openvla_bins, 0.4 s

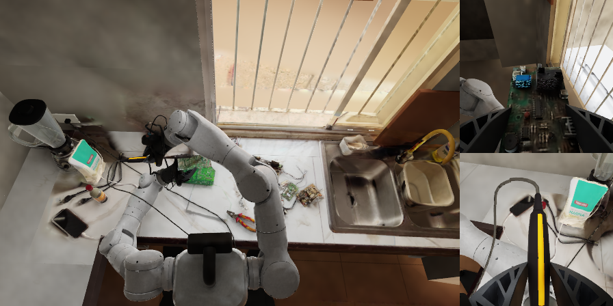R -325 22 1031, -72 46 52, -20 -85 48, 21. L -156 42 1135, 83 -38 -41, -15 -86 50, 65. Camera 1280, 2 -50 -87

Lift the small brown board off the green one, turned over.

128 128 128 128 128 128 0 127 128 128 128 128 128 71
